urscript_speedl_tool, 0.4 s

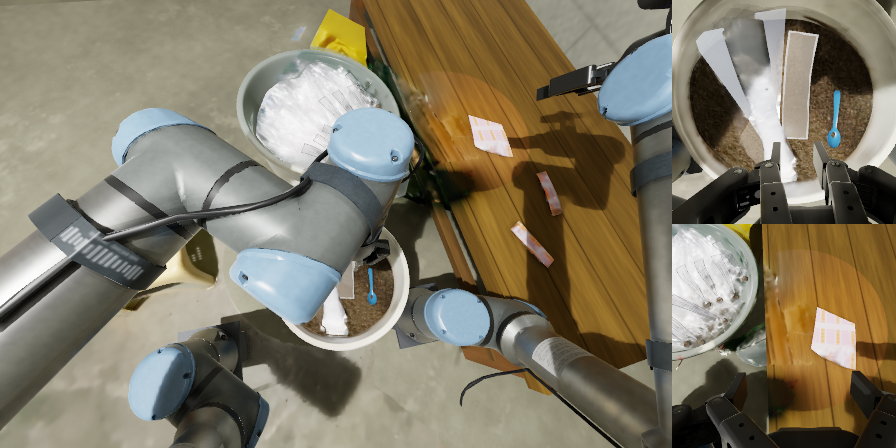R 460 330 398, -9 86 50, 98 -1 20, 88. L 58 479 83, 4 98 -18, 100 -4 1, 30. Camera 972, 7 94 33, 100 -8 0

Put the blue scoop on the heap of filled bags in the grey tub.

speedl(in_tool([0.000, 0.000, 0.000, 0.00, 0.00, 0.00]), a=5) # right
rq_move(0) # right
speedl(in_tool([-0.023, 0.135, 0.132, 0.00, -0.08, 0.03]), a=5) # left
rq_move(167) # left
